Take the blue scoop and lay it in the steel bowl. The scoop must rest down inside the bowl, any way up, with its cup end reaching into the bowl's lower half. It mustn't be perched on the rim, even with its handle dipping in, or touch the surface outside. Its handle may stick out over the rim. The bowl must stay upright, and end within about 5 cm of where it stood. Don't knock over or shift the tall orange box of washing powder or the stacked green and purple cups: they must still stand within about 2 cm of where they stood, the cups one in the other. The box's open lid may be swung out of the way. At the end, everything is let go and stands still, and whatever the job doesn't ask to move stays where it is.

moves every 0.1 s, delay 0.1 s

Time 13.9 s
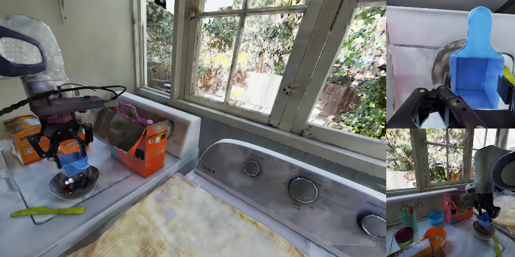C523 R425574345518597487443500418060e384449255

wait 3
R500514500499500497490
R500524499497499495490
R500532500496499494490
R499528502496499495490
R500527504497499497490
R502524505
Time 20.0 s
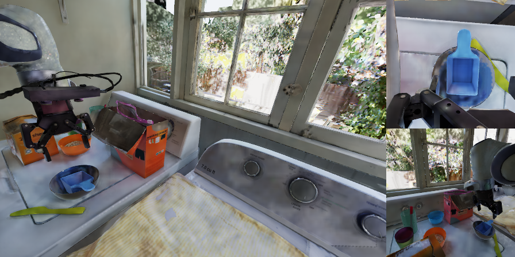C523 R425569344525595483444499417088e382450253

hold
hold
hold
hold
hold
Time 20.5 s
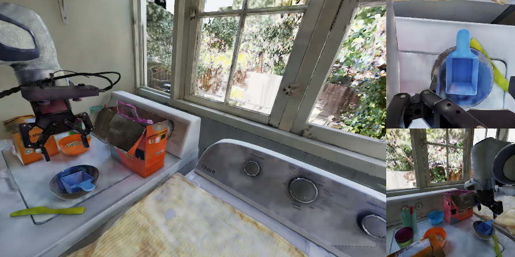C523 R425568344525595483444500417088e382450252

hold
hold
hold
hold
hold
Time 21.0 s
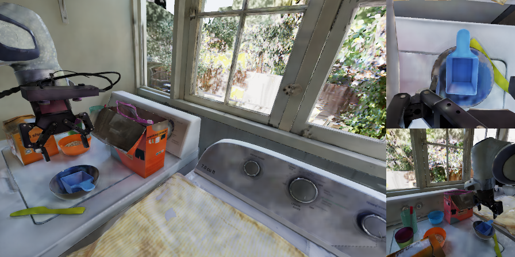C523 R425568344525595483444500417088e382450252

hold
hold
hold
hold
hold
